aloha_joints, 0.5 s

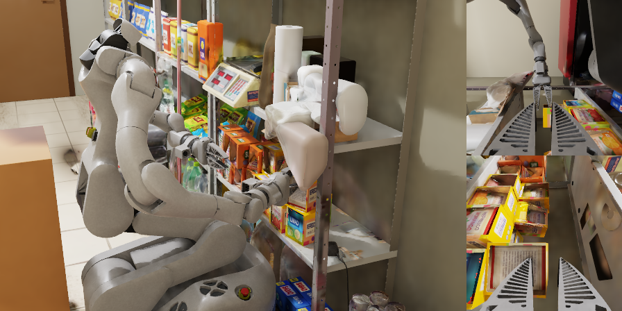R joints -100 -55 -5 -109 -49 15 -18, 509 -164 225, 80 59 -7, 7 3 100, 48. L joints 79 57 16 -91 79 -58 48, 346 73 220, 22 -98 0, 1 0 -100, 30. Camera -303 -1646 915, 35 87 -34, 93 -37 0
[1.384, 0.992, 0.286, -1.585, 1.382, -1.019, 0.834, 0.25, -1.742, -0.968, -0.083, -1.906, -0.858, 0.268, -0.309, 0.40]

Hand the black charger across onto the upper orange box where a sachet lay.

[1.384, 0.992, 0.286, -1.585, 1.382, -1.019, 0.834, 0.25, -1.734, -0.966, -0.086, -1.903, -0.858, 0.271, -0.307, 0.42]
